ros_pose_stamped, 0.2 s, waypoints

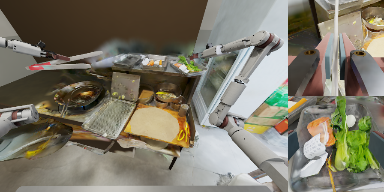R 780 -348 494, 86 19 -48, 22 -98 0, 78. L 712 465 514, 61 -62 -50, -72 -69 -1, 7. Base. Head 0 38. Camera 112 -1 702, 78 0 -62, 0 -100 0
right_pose: {position: {x: 0.7801, y: -0.3477, z: 0.4943}, orientation: {x: -0.855, y: -0.094, z: -0.508, w: 0.055}}
right_gripper: {position: 0.0782}
left_pose: {position: {x: 0.7118, y: 0.4647, z: 0.5144}, orientation: {x: 0.795, y: -0.340, z: 0.463, w: 0.193}}
left_gripper: {position: 0.0070}
base: {forward: 0.0000, left: 0.0000, turn_left: 0.000}
head: {pan: 0.000, tilt: 0.663}

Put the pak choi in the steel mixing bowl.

right_pose: {position: {x: 0.7799, y: -0.3478, z: 0.4945}, orientation: {x: -0.854, y: -0.094, z: -0.508, w: 0.055}}
left_pose: {position: {x: 0.7122, y: 0.4646, z: 0.5148}, orientation: {x: 0.794, y: -0.342, z: 0.463, w: 0.194}}
left_gripper: {position: 0.0000}
base: {forward: 0.0092, left: -0.0041, turn_left: 0.008}
head: {pan: 0.000, tilt: 0.660}
